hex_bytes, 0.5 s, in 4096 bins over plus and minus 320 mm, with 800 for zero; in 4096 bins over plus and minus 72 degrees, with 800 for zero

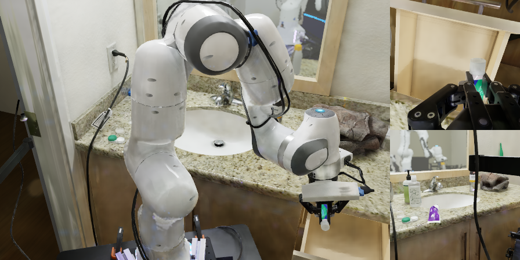R 364 818 810, 18 98 -7, -97 19 17, 18. Camera 845, 0 54 84, 100 0 0

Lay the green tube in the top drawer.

8346C095282C8068ADFFF
